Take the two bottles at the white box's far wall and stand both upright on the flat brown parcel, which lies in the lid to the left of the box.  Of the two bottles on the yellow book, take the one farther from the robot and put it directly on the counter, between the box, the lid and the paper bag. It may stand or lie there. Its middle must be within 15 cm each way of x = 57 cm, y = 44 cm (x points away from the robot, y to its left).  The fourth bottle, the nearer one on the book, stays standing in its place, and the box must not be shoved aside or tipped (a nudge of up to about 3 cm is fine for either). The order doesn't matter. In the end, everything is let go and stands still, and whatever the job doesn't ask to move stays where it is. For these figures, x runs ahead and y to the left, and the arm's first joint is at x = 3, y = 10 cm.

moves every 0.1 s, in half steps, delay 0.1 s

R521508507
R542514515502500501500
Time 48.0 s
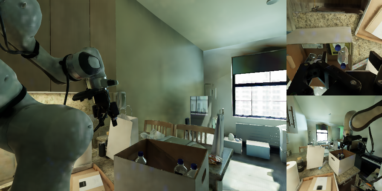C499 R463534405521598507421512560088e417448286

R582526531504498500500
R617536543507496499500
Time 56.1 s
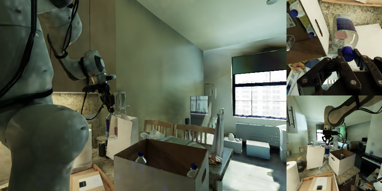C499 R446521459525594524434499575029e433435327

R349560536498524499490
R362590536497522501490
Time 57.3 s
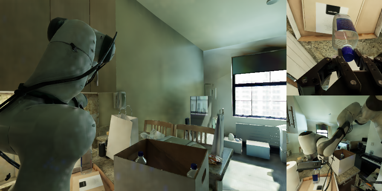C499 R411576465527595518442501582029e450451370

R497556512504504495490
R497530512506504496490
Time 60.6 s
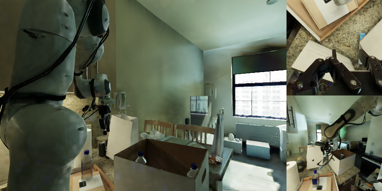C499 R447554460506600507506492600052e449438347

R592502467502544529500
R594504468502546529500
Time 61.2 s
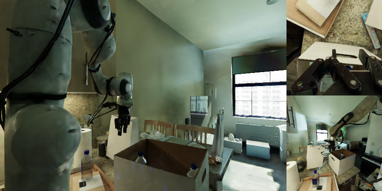C499 R474554453489599510546496589052e453438343

R642534459501518518500
R630552467500508515500
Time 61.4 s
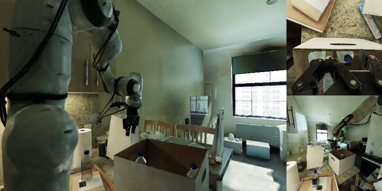C499 R488555449488599511553497585052e455438343

R577572485499500513500
R535582505501498512500
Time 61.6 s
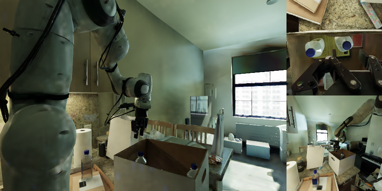C499 R495557446487599511554498584052e458438344

R507564519502496510500
R495542520501496507500
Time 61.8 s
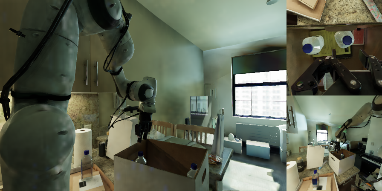C499 R498564445485598511555500584052e462440346

R497522516502494505500
R499508517503494503500
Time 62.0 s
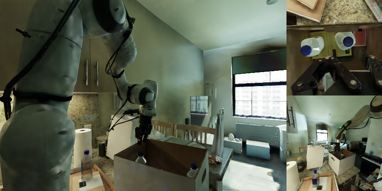C499 R498566445484598510555500584052e464440347

R498506514503494503500
R498506514
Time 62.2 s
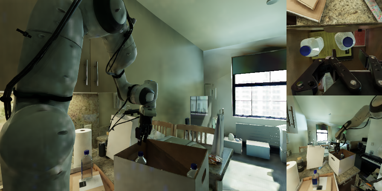C499 R498566446484598511554500584052e464441347

R497508512
R498508510
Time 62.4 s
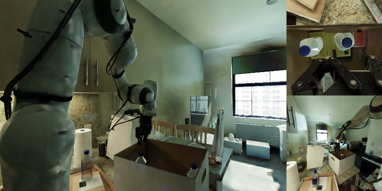C499 R498566446484598511553500585052e464441348

R499506506
R501504503
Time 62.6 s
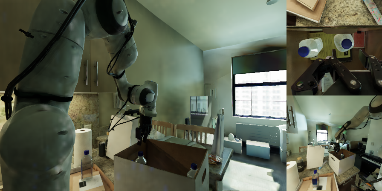C499 R498566447483598511553500585052e465441348

hold
hold
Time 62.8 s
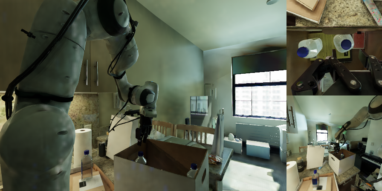C499 R498567448482598511552500585052e466442349

R499496497
R499496497
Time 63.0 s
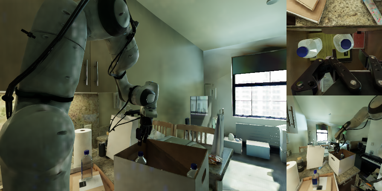C499 R498567448482598511553500585052e466442349

R496496498
R496496498
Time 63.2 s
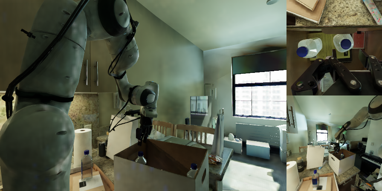C499 R498567448482598511553500585052e466442349

R497496497
R499498497
R499498497
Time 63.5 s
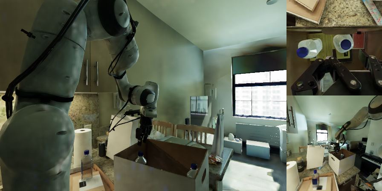C499 R498567448482598511553500585052e466442349

R500498496
R497524505
R494552513
R490578517
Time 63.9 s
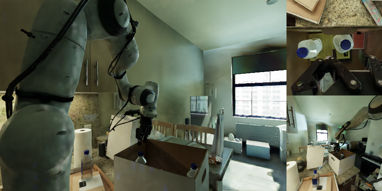C499 R498568448482598512553500585052e467442349

R487598518
R486594516
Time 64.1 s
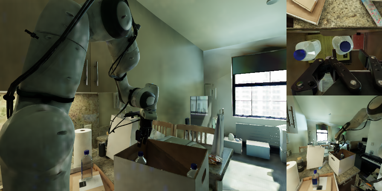C499 R497573450481597513553499585052e469444351

R491584511
R497558507495502496500
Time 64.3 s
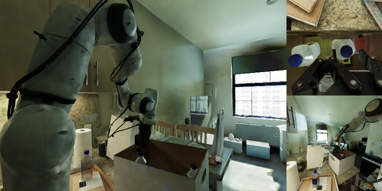C499 R495577450480597513553500585052e471445353

R503536503496502494500
R505520503496502494500
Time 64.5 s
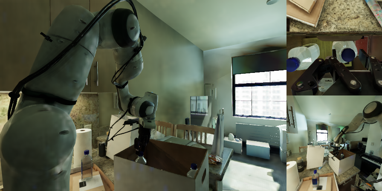C499 R495581451480597513552500585052e473447355

R505512503496502494500
R504510502494502493500
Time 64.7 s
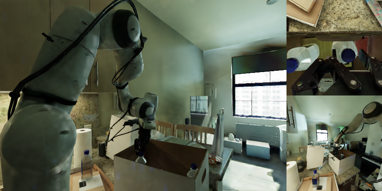C499 R495582451480597513552500585052e473447356

R504512502494502493500
R503510503495502496500
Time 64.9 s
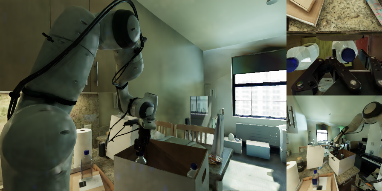C499 R495582450481598512552500585052e473447356

R500508504
R503506503500502500460
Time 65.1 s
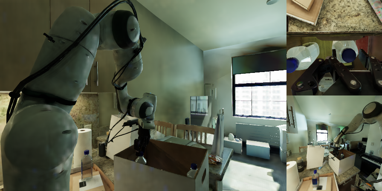C499 R495583451482598511553500585052e473447356

R504504502500502500460
R504502502500500500460
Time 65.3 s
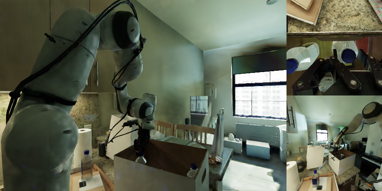C499 R495583451483598511553500585040e473447357

R502500501500500500460
R499498502500500500469
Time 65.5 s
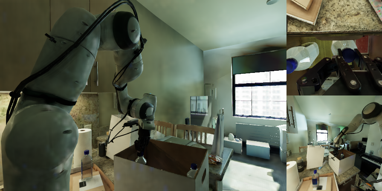C499 R496583451483598511553500585030e473448357

R498498499500500500470
R498498499500500500470
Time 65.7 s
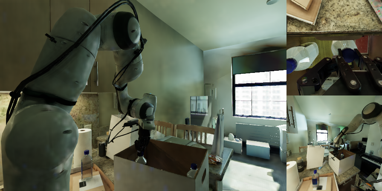C499 R496583451483598511553500585030e473448357

R514490489
R531482477
R538444471
R539408467
